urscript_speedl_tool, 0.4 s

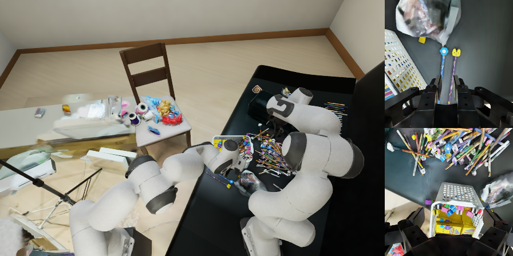R 427 1065 689, -24 97 -2, 9 0 -100, 85. L 177 1227 501, 6 100 -1, -48 2 -87, 18. Camera 1369, -2 83 56, 100 3 0

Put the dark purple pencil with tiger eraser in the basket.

speedl(in_tool([0.000, 0.000, 0.000, 0.00, 0.00, 0.00]), a=5) # right
rq_move(1) # right
speedl(in_tool([0.008, 0.050, 0.203, -0.02, -0.83, 0.28]), a=5) # left
rq_move(202) # left
